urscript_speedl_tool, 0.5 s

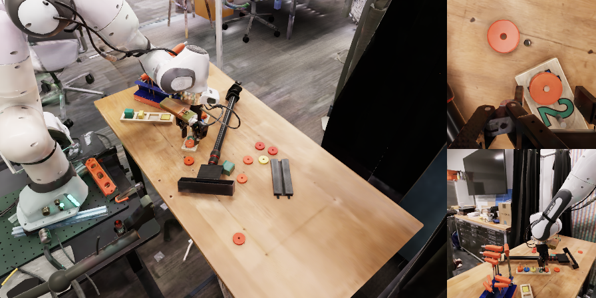R -122 826 826, -13 98 -17, -78 0 62, 53. Camera 862, 0 73 69, 100 0 0

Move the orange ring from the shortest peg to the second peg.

speedl(in_tool([0.001, 0.000, 0.003, 0.00, -0.01, 0.00]), a=5)
rq_move(104)
